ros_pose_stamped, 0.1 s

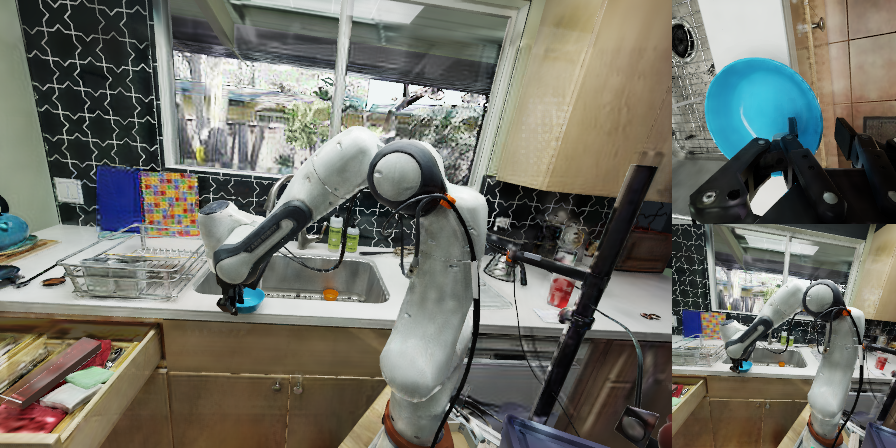R 533 87 38, 14 -25 -96, -53 80 -29, 40. Camera -112 478 539, 59 -75 -29, -77 -64 10
pose: {position: {x: 0.5326, y: 0.0866, z: 0.0378}, orientation: {x: -0.285, y: 0.947, z: -0.144, w: 0.033}}
gripper: {position: 0.0397}

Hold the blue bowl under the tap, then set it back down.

pose: {position: {x: 0.5312, y: 0.0855, z: 0.0331}, orientation: {x: -0.271, y: 0.951, z: -0.141, w: 0.039}}
gripper: {position: 0.0000}
